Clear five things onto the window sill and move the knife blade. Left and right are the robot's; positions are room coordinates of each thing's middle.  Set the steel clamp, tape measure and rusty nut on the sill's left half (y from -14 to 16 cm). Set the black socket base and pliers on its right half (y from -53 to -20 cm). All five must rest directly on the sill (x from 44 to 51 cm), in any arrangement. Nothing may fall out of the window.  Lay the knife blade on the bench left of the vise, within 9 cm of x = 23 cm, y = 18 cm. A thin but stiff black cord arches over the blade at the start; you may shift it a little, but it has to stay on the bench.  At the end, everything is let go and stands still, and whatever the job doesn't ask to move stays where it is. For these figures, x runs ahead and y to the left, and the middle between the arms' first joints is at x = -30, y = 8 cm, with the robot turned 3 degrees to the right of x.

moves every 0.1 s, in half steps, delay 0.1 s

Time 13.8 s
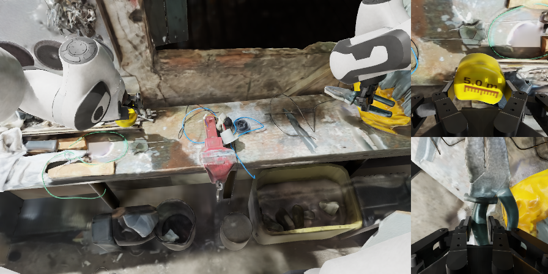C556 R625655387536593489557488581026e581540292 L438661385496595532401500489069e427536274

R448430544498484504490 L568492579
R448430546498484504490 L570492579
R446432545500486506490 L570492579
R444432545500486506490 L572492579
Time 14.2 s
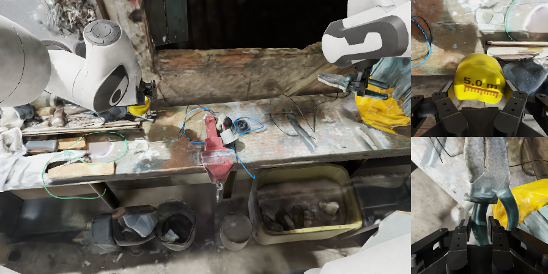C556 R618645396538592492548487587026e580540292 L449658396495595532401499490069e431539281

R444434547498484506490 L572492579
R446436551498484506490 L574492580
R447444558498484508490 L574492578
R451452566498482508490 L576492578496498496490
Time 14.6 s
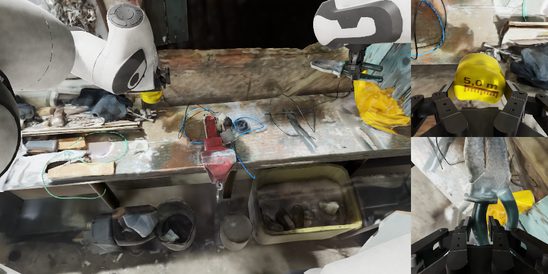C556 R612637402538592496541487590026e578540292 L458655405495595532401498490069e434541287

R456466576498482506490 L576492578496498494490
R462480586496480506490 L576490578496498494490
R468496595496480506490 L576490580496498494490
R471508599496480506490 L578488578498498496490
